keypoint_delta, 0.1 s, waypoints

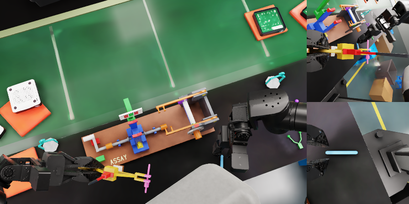R 238 1113 148, -3 97 -26, -100 -1 9, 25. L -150 944 85, 85 52 3, -14 27 -95, 8. Camera 1142, 0 96 29, 100 0 0

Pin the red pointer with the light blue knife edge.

R501506497495501502504501501 L499500500501499508499503493
